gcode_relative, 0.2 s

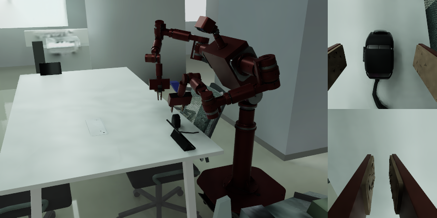R 335 -337 141, 1 8 -100, 98 -20 0, 13. L 290 -124 124, -5 -50 -87, -100 8 1, 64. Camera 1042 1675 839, -32 -88 -34, -94 34 0

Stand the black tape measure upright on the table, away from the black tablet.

T1 G91 G1 X0.0 Y0.0 Z0.0 A0.0 B0.0 C0.0 S10.9
T2 G91 G1 X-0.4 Y-1.3 Z2.3 A-0.1 B-0.1 C-0.1 S62.6
